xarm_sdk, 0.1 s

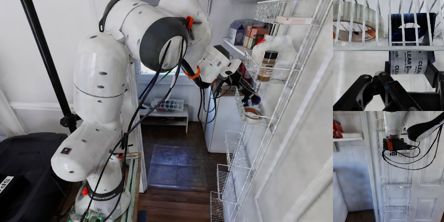R 656 299 311, 79 -24 -57, 29 96 0, 55. Camera 185 -378 661, 6 84 -53, 100 -7 1
arm.set_servo_cartesian([656.1, 299.3, 310.7, 179.6, 55.3, 162.7])
arm.set_gripper_position(526)

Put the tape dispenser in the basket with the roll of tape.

arm.set_servo_cartesian([665.0, 303.1, 299.9, 179.8, 52.6, 163.5])
arm.set_gripper_position(137)
